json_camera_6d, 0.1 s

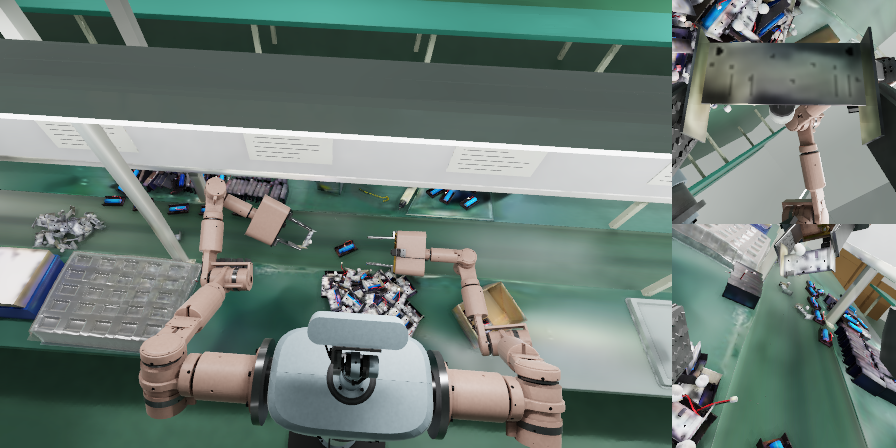R 120 92 1238, -99 -6 13, 7 -100 6, 81. L -114 48 1240, 87 44 23, 49 -85 -19, 70. Camera 1286, 2 -54 -84
{"right": {"position": [0.120, 0.092, 1.238], "rotation": [-0.128, -0.068, -0.989, 0.065, -0.996, 0.060], "gripper": 0.081}, "left": {"position": [-0.114, 0.048, 1.240], "rotation": [-0.114, -0.272, 0.956, 0.486, -0.854, -0.185], "gripper": 0.070}}

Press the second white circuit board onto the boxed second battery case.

{"right": {"position": [0.120, 0.092, 1.238], "rotation": [-0.128, -0.068, -0.989, 0.065, -0.996, 0.060], "gripper": 0.082}, "left": {"position": [-0.046, 0.065, 1.232], "rotation": [-0.113, -0.111, 0.987, 0.271, -0.959, -0.077], "gripper": 0.029}}
